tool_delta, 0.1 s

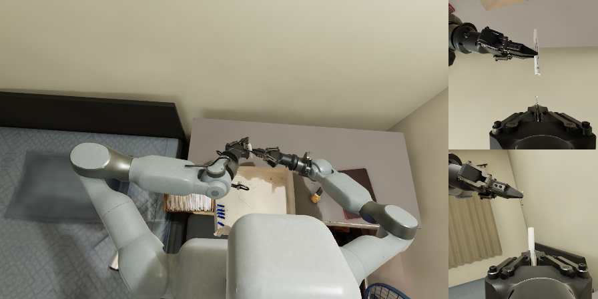R 125 1010 389, -96 -12 23, 20 21 96, 9. L 95 902 398, 43 55 72, -90 25 34, 4. Camera 1289, 1 93 36, 100 -1 0

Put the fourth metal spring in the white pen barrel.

R509500503499502501491 L499502506500499501496
